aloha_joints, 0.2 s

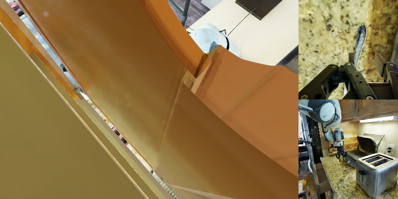R joints -5 44 48 -101 -44 119 156, 521 348 311, -2 -15 -99, 100 -7 -1, 40. Camera 705 218 1484, -25 -25 -93, -72 70 0
[-0.087, 0.776, 0.836, -1.754, -0.776, 2.075, 2.715, 0.46]

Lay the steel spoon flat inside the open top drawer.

[-0.087, 0.773, 0.833, -1.760, -0.780, 2.079, 2.725, 0.44]
